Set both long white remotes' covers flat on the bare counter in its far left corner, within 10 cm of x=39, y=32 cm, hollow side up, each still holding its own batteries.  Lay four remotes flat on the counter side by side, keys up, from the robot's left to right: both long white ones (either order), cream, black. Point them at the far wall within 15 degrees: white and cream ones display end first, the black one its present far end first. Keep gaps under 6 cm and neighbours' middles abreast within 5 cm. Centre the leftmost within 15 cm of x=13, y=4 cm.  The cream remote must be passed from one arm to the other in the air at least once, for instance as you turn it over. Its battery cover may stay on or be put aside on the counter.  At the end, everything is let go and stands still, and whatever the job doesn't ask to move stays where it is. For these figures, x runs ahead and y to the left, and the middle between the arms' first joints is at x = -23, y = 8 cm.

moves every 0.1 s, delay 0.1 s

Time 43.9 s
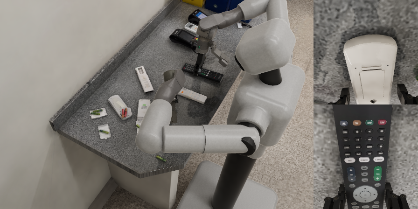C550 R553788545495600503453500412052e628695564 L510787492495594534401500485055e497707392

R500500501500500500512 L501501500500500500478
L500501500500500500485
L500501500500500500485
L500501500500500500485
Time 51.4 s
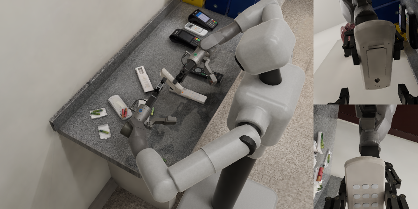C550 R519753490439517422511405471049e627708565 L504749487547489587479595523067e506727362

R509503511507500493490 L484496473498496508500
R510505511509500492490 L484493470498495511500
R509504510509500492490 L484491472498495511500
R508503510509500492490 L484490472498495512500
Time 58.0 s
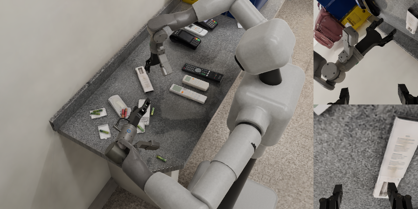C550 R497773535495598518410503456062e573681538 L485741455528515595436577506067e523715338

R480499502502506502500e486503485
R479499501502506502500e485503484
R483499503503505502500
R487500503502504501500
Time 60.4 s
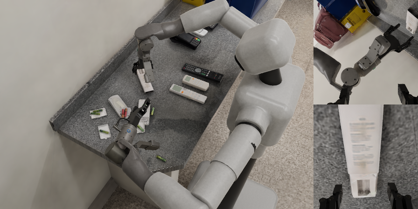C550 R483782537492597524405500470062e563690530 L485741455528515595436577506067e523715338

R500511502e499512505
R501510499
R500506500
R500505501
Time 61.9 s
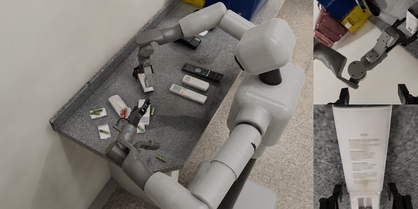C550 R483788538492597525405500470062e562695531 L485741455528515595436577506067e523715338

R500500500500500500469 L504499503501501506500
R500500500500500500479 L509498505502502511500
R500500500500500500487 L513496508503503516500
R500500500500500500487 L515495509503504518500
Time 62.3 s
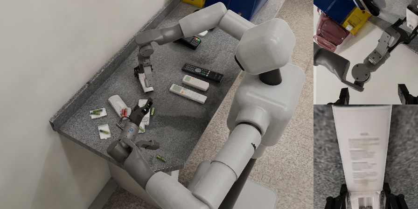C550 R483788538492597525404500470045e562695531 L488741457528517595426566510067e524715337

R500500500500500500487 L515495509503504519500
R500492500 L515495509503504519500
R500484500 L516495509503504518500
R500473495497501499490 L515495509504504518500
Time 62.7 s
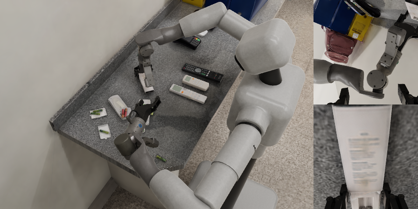C550 R483786538493597525405501470045e563694531 L494740461528520594412543517067e525714336

R502467491493502499490 L514495508504503518500
R503472485488504500490 L511496506502502513500
R505481480484506499490 L508497504501502508500
R507486477482507498490 L504498503501501504500
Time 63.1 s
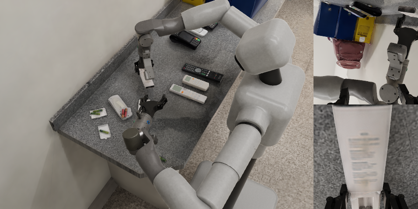C550 R486776531496599509403499475045e565691533 L499739463527522594406525522067e526714336

R507488477481507498490
R508489477481506497490e505498506
R508489476481506497490e504497505
R507488480483507497490
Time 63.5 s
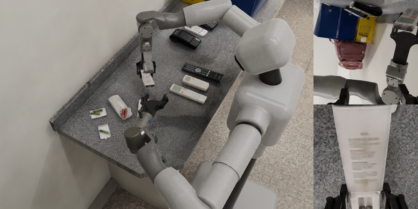C550 R489772520500598482401497485045e567691537 L499738463527522594405524522067e526714336

R507488480482507498490
R508489477482507498490
R509490476481507497490
R509489475481506497490e508502509
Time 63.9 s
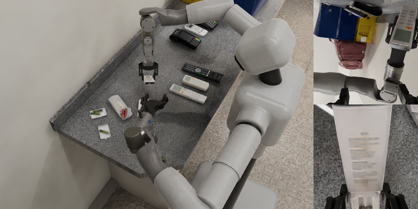C550 R492768511500590457400498496045e570693541 L499738463527522594405524522067e526714336

R509490477481506497490e508501509
R509490479483506497490
R509489478482507497490
R509489476481507497490
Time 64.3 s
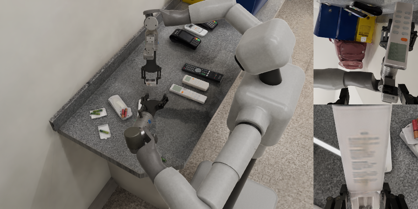C550 R495764501498575434400502506045e574695545 L499738463527522594405524522067e526714336

R509489477481506497490
R509489476481506497490
R509489475481506497490
R510489476481506497490
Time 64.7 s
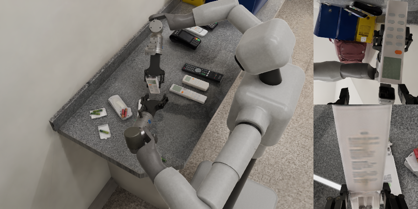C550 R498759491494555417401509513045e579701551 L499738463527522594405524522067e526714336

R510489476481506497490
R510489477482506497490
R509490479484506498490
R506493486488504498490
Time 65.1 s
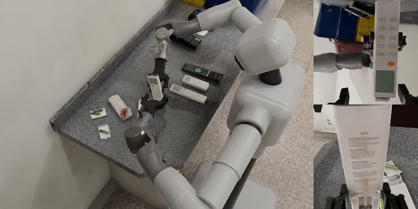C550 R501755481487533407403516519045e584707555 L499738463527522594405524522067e526714336

R505493489490503498490
R504493490491503499490
R504494490492502500490
R503495492493502500490
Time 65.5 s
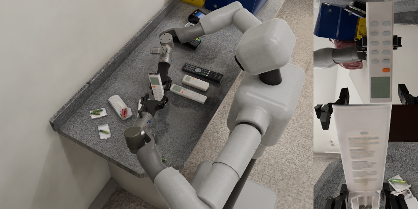C550 R503754477484522404404520521045e587710556 L499738463527522594405524522067e526714336

R503495493494502499490
R502496496496501499490
R501495496496501500490
R501494495495502500490
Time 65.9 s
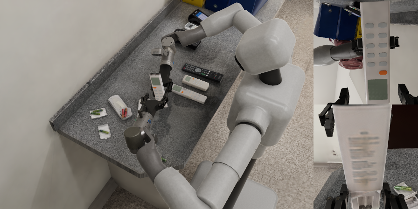C550 R504753475482516403405523521045e588712557 L499738463527522594405524522067e526714336

R502495495495502500490
R502497497
R500497500
R499497501
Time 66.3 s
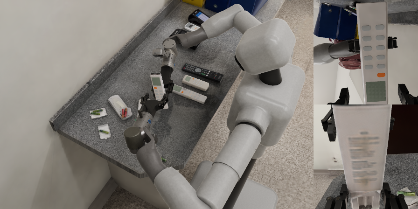C550 R504752473481512403405524522045e589713557 L499738463527522594405524522067e526714336

R499497501
R499497501
R499497501
R500498501
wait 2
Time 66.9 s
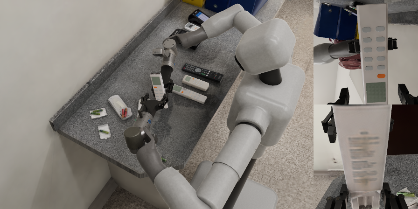C550 R504752473480512403405524522045e589713557 L499738463527522594405524522067e526714336

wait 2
L500501506
L501503513
L504505523
L505506529500501501500
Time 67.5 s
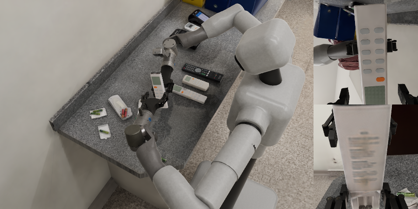C550 R504751473480512403405524522045e589713557 L499739468526522594405523521067e523715338

L506505525
L503504518
L500503509500500500463
L500502503500500499463
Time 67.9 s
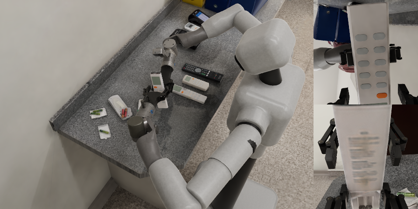C550 R504751473480512403405524522045e589713557 L501740476528522594405522523056e518716342

L499502500500499499475
L500502500500499499486
L500502499500500500486
L499502499500500500486
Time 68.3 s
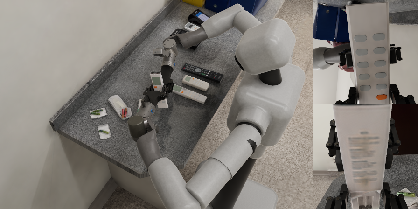C550 R504751473480512403405524522045e589713557 L501740477527521594405522522045e518716343

R499500499500500500522
R500500500500500500522
R500500500500500500516
hold
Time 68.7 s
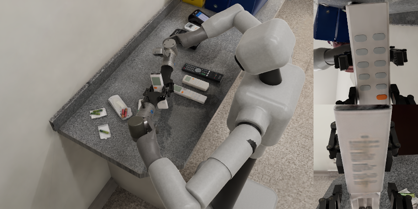C550 R504751473480512403405524522065e589713557 L501741476527522594405522522045e518716343

hold
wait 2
R502500507 L500499497499499500490
R503499515 L499499493498499499490
R505498527501502500500 L501500495496497498490
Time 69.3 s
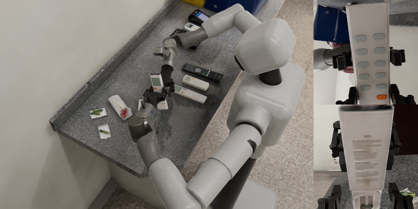C550 R505751476481511403405524521065e591713558 L501742475527523594405523521045e519716342

R508498534501503501500 L503502498493495498490
R509499532501503501500 L505503499493496498490
R511500531501505501500 L506503502493496498490
R513499532501507501500 L506506505491494498490
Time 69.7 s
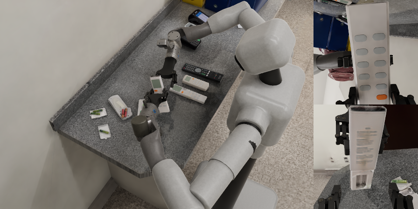C550 R509750488476512404406522526065e598712561 L501744474521532592405529511045e521715340

R515500535501508501500 L508506506491494498490
R509500521500504501500e522504506 L507502504495497499490
R509500521500505501500e523505505 L507502505495498498490
R513499527500507501500 L507506506492495497490
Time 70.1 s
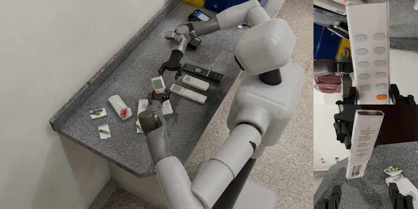C550 R513749498468512406408520534065e610712564 L503747476515542590405533501045e520714341

R516500535501508502500 L509507507490495497490
R510500520501505501500 L507503505494498499490
R510501521500505501500 L507502505494497499490
R513500527500506501500 L507506505491494497490
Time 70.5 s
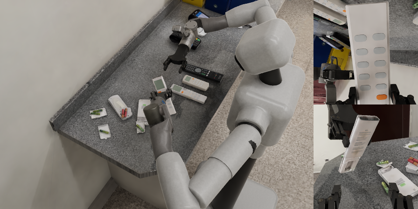C550 R518748509460512409411517542065e620711565 L505750478510552585407536489045e517714343

R514501532501507501500 L510506507491495498490
R512501525501506501500 L511508508489494497490
R510500520501505501500 L512511509486492496490
R506501511 L513511510485492496490
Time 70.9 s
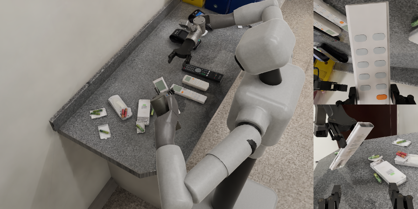C550 R523748520452512413415515550065e627711565 L508755480504566575412538472045e512712350

R502501503 L513512510485493496490
L512512510485492496490
L511513510485491496490
L511513510485492496490e481492542
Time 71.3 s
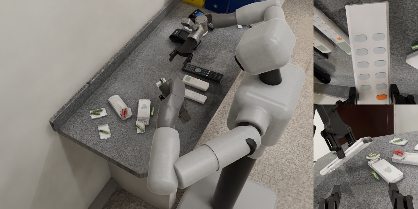C550 R523748521451512414415515550065e629711565 L513760483500581559419535453045e504709364

L511513509485492496490e484491543
L511511510485491496490
L510512509485491496490
L510513510485491496490
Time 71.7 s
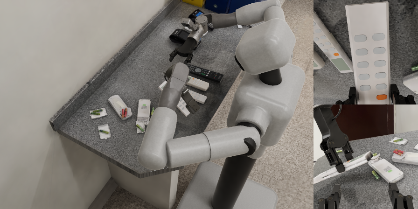C550 R524748521451513414415515550065e629711565 L517766486500592540429528435045e499703382

L510514509484491496490e499473547
L510513509484491496490e503470547
L505512508484491497490
L507513509485491496490
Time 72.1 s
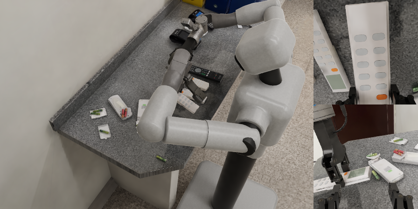C550 R524748521451513414415515550065e629711565 L522771489502598517441515421045e499696400

L509514509485490496490e511483545
L509520507486492496490e513484542
L503520506489494499490
L502515503493496499490
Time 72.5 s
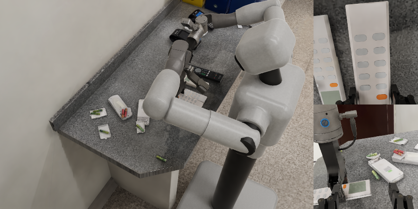C550 R524748521451513414415515550065e629711565 L525778492507600499451503413045e503692415

L502514501497498499490
L501514500e508486509
L501514499e510481510
L496509498
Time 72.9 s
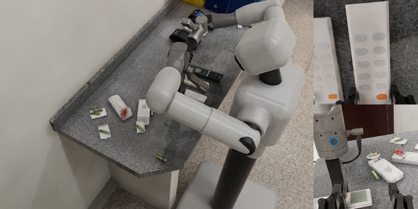C550 R524749521451513414415515550065e629711565 L526784493508600497453502412045e505691420

L498508499
L501508500499500500490e506493508
L501507499e507490508
L498505499
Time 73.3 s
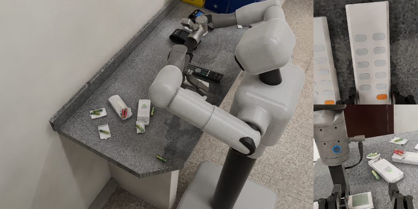C550 R524749521451513414415515550065e629711565 L526787493508600497453501412045e507688422

L499506499
L501505499
L501503499
Le503496503
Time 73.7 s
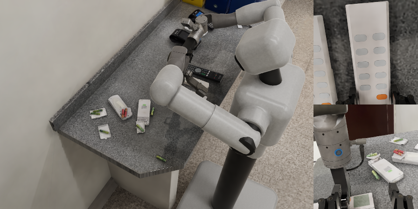C550 R524749521451513414415515550065e629711565 L526788493508600497453501412045e507687423

Le503496503
hold
hold
hold
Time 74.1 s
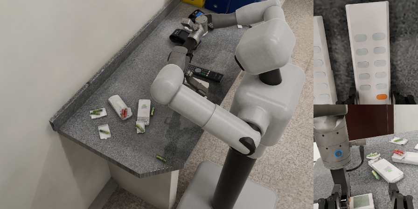C550 R524749521451513414415515550065e629711565 L526788493508600496453500412045e508687423

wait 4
L500500500500500500516
L500500500500500500516
L500500500500500500513
hold
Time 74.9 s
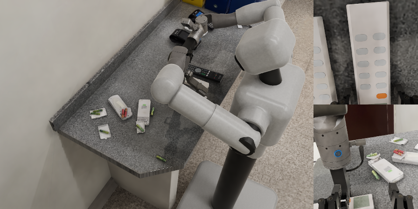C550 R524749521451513414415515550065e629711565 L526788493508600496453500412060e508686424

hold
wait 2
L500494500
L500487500
L499473500
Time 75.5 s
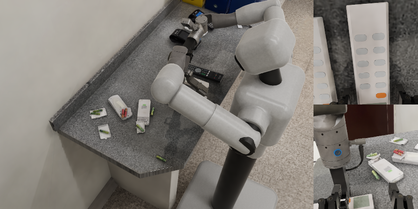C550 R524749521451513414415515550066e629711565 L526786493508600496453500412060e509684423

L499463501
L499458502e512473493
L499458502e514470494
L495468501
